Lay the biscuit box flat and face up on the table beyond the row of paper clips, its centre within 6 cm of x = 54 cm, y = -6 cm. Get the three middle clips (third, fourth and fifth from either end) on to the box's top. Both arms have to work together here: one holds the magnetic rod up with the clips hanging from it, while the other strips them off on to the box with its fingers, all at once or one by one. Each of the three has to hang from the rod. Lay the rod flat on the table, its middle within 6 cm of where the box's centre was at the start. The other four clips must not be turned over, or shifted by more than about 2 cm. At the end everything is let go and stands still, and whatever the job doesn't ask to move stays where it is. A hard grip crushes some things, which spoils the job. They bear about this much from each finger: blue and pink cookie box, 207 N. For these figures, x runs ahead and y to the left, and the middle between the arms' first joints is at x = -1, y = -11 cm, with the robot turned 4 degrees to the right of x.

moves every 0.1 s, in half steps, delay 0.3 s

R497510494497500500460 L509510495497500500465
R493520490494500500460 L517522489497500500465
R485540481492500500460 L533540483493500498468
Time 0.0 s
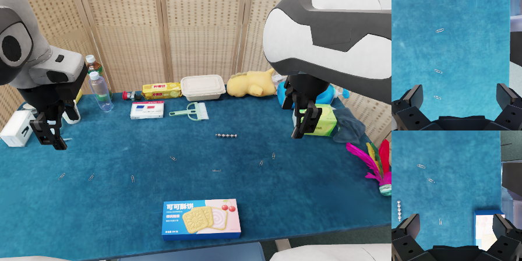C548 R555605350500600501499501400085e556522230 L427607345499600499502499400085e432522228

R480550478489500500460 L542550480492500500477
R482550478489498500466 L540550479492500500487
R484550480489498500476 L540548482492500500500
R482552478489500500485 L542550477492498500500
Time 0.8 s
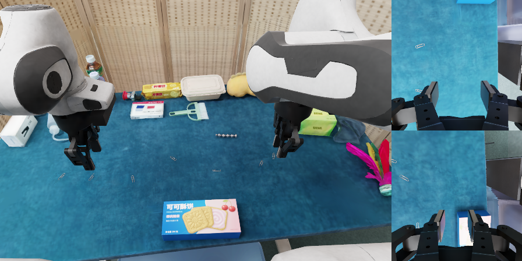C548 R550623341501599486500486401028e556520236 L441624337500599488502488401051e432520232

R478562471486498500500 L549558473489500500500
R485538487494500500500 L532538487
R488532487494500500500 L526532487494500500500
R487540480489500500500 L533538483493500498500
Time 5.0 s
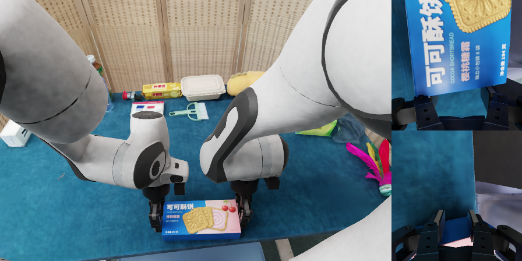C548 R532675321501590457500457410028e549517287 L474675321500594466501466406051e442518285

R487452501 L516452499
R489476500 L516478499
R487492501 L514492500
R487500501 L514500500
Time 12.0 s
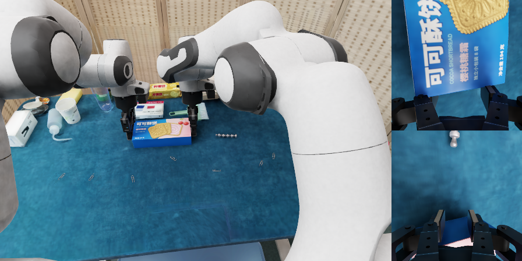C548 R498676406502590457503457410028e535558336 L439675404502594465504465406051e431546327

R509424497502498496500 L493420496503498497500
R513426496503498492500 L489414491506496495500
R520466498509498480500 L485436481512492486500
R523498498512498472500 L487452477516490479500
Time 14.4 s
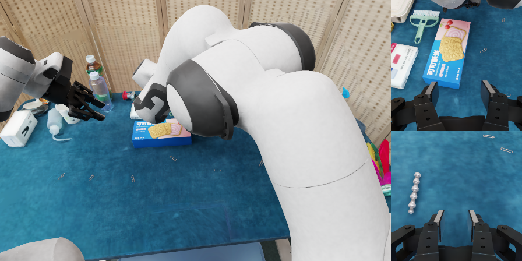C548 R515669406569572494492499400028e516553324 L428630389564575517526500403051e423517285

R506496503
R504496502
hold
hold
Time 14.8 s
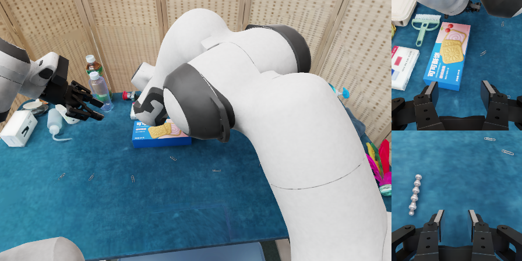C548 R515669406571571494493500400028e516553324 L428629389564575517526500403051e423517284

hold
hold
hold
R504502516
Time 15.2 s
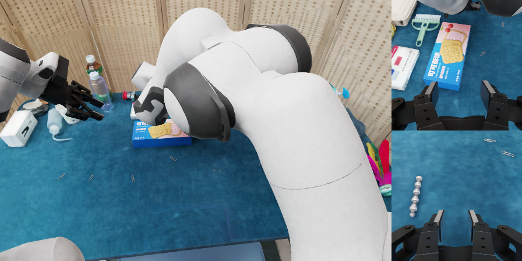C548 R516669406571570494493499400028e516553324 L428629389564575517526500403051e423517284

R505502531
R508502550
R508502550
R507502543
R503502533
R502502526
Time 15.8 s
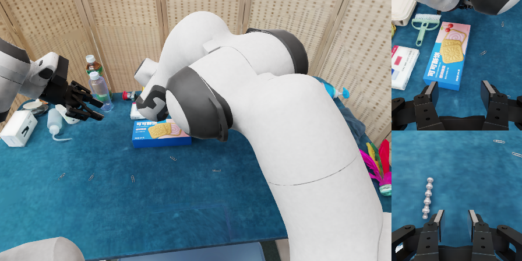C548 R518669414571570495493500400028e516557327 L428629389564575517526500403051e423517284

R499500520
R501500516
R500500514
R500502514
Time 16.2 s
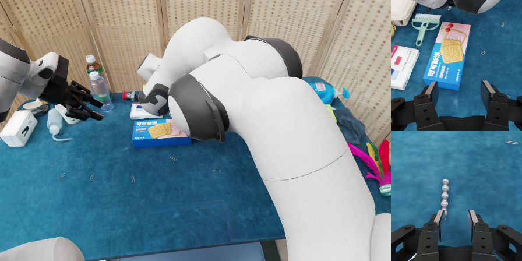C548 R519669419571570495493500400028e516562329 L428629389564575517526500403051e423517284

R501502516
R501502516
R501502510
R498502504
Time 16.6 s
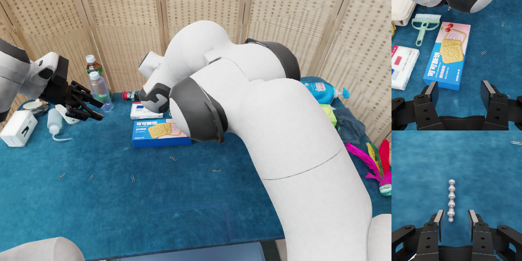C548 R519669422571570495493500400028e516564331 L428629389564575517526500403051e423517284

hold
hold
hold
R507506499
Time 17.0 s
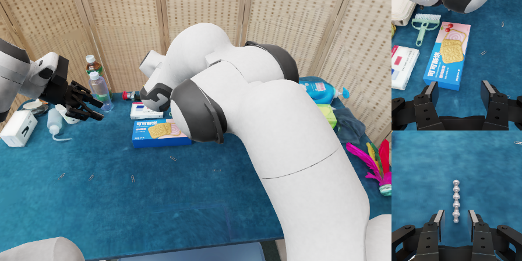C548 R519669424571570494493499400028e517566332 L428629389564575517526500403051e423517284

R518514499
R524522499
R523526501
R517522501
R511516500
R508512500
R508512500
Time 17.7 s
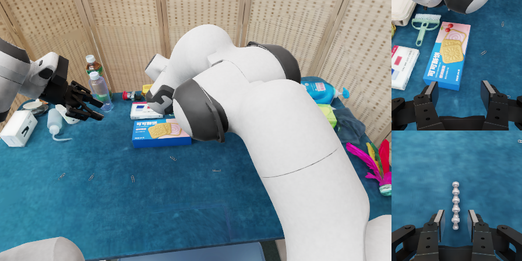C548 R524674423571570494493499400028e518566332 L428629389564575517526500403051e423517284

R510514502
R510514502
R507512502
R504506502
